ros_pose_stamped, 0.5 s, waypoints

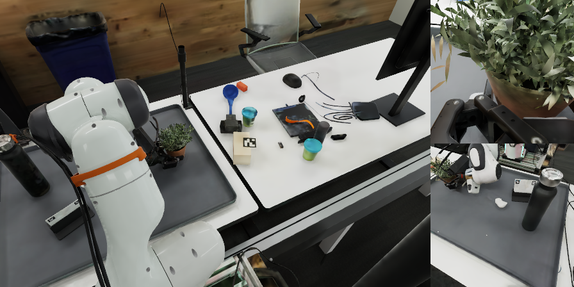R 549 -200 29, 16 -92 -36, -99 -17 1, 79. Camera -203 -9 892, 61 -30 -73, -44 -90 0
pose: {position: {x: 0.5488, y: -0.1999, z: 0.0289}, orientation: {x: 0.631, y: -0.529, z: 0.432, w: 0.367}}
gripper: {position: 0.0788}

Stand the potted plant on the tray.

pose: {position: {x: 0.5498, y: -0.1963, z: 0.0291}, orientation: {x: 0.633, y: -0.528, z: 0.435, w: 0.362}}
gripper: {position: 0.0880}
